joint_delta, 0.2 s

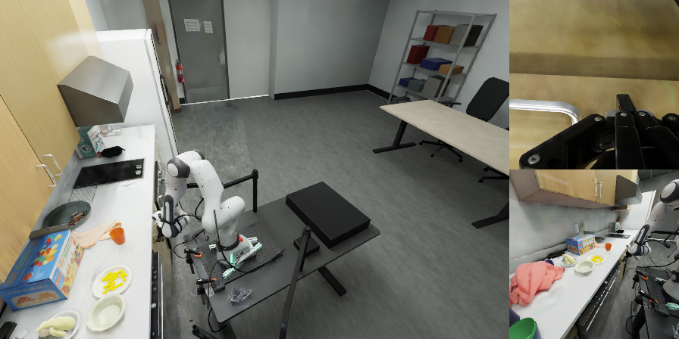R joints -73 34 20 -151 -5 205 -42, 342 -346 68, 38 -18 -91, 22 97 -10, 0. Camera 318 881 1377, -40 -71 -58, -87 49 0

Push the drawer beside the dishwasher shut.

R509524506526505509507501
